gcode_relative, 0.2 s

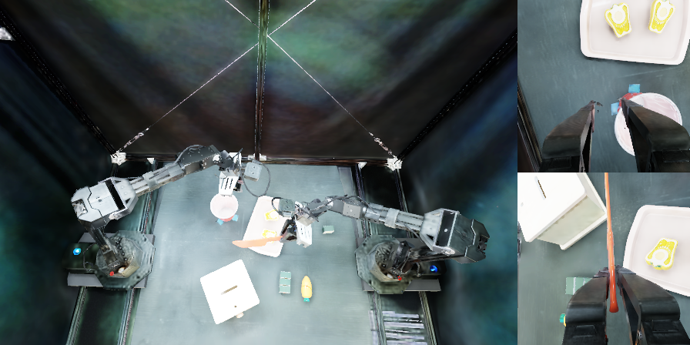R 54 -86 162, -31 63 -71, 92 0 -40, 4. L 234 58 173, -7 -36 -93, -99 17 1, 25. Camera -163 7 1121, 43 -1 -90, 1 -100 2

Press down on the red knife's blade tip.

T1 G91 G1 X-15.6 Y11.4 Z7.8 A-0.4 B8.0 C0.2 S0.0
T2 G91 G1 X0.0 Y0.0 Z0.0 A0.0 B0.0 C0.0 S25.8
